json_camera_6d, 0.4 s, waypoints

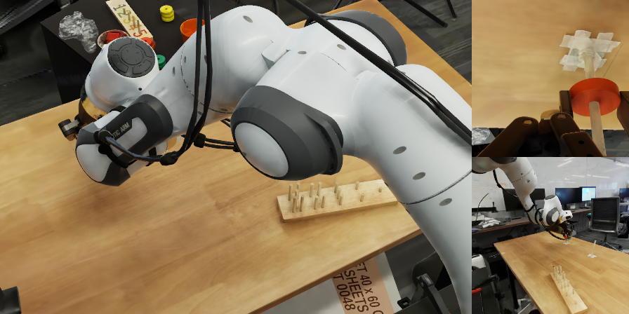R -279 -52 1287, -38 28 88, -78 42 -46, 36. Camera 1003, 0 -65 -76
{"arm": {"position": [-0.279, -0.052, 1.287], "rotation": [0.502, 0.863, -0.057, -0.779, 0.422, -0.463], "gripper": 0.036}}

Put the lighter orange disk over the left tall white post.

{"arm": {"position": [-0.280, -0.042, 1.297], "rotation": [0.500, 0.864, -0.063, -0.780, 0.418, -0.465], "gripper": 0.000}}
